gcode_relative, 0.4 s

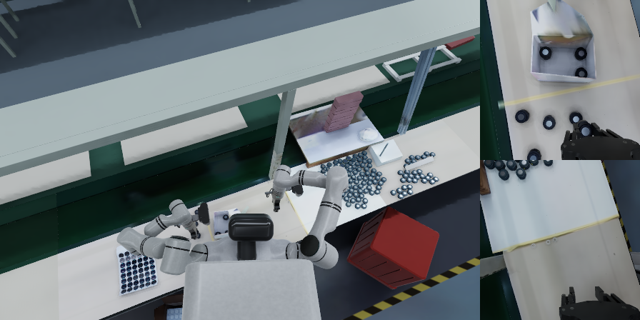R 296 -144 137, 0 1 -100, -100 -9 0, 42. L 182 251 77, -1 -4 -100, -98 -17 1, 29. Camera -190 3 1409, 51 2 -86, -1 -100 -2

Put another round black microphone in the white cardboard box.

T1 G91 G1 X0.0 Y0.0 Z0.0 A0.0 B0.0 C0.0 S43.3
T2 G91 G1 X40.0 Y-84.3 Z11.6 A1.9 B0.0 C-0.1 S24.5
